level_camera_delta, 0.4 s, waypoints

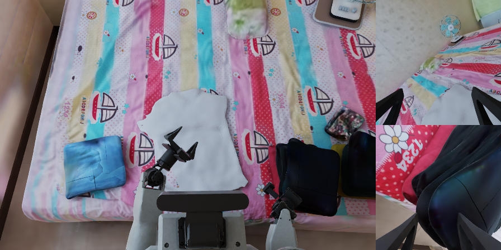R 414 1253 220, 40 83 40, 58 -56 59, 52. L -9 1082 434, 62 -1 78, 66 54 -51, 89. Camera 1418, -1 91 41, 100 1 0

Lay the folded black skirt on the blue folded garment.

R499500499500500500448 L500500500500500500501
